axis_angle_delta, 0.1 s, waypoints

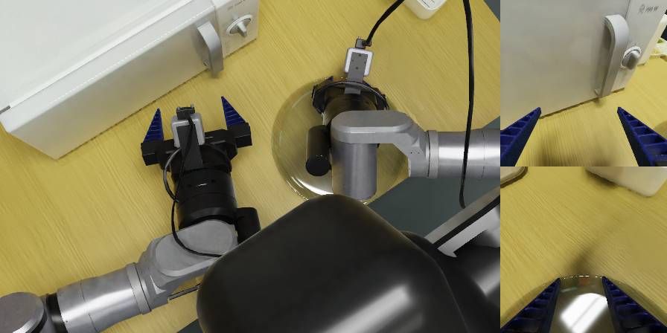R 318 -341 11, 51 -46 -73, -67 -74 -1, 57. L 401 -66 141, 84 -35 -41, -39 -92 0, 103. Camera 131 0 1116, 14 -9 -99, -56 -83 0

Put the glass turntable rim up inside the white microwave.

right position: -1.3 1.0 -0.6; rotation: 0.55 0.83 -0.05 1.3; gripper: 5.6
left position: 0.0 0.0 -0.1; rotation: 0.64 0.77 -0.04 0.7
